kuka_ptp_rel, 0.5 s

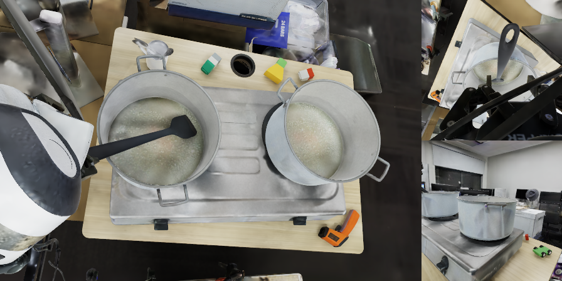R joints -14 -8 51 -97 -11 90 100, 445 284 413, 14 -27 -95, 89 47 0, 65. Camera 306 200 983, 24 -24 -94, -5 -97 23

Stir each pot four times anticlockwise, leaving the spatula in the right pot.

PTP_REL {A1 -0.15, A2 -0.17, A3 0.03, A4 -0.19, A5 0.17, A6 0.14, A7 -0.12}
GRIP(65.6)
